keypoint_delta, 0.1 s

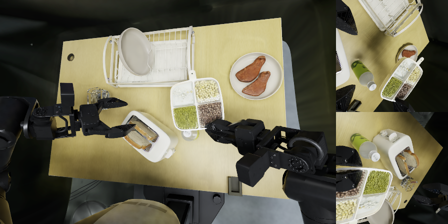R -8 568 18, -76 62 20, -16 -47 87, 6. L -254 555 67, 74 65 17, 50 -36 -79, 92. Camera 852, -23 97 12, 97 23 0

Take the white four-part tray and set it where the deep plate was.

R550502496509503529515509519 L500500500498502503502498497
